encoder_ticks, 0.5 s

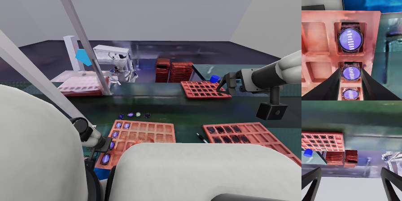R joints 59 92 127 -127 33 -67 -99, 321 -243 403, 57 0 -82, -4 100 -2, 89. L joints -75 83 -115 -114 -83 -32 -20, 206 310 64, -1 -1 -100, 8 100 -1, 31. Torso joints 618. Base. Camera 65 60 598, 70 0 -71, 0 -100 1
2723,3099,3492,607,2419,1280,918,89,1193,2997,743,748,1102,1681,1824,31,618,0,0,2048

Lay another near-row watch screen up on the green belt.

2723,3099,3492,607,2419,1280,918,90,1206,2983,743,758,1099,1695,1824,33,618,0,0,2048
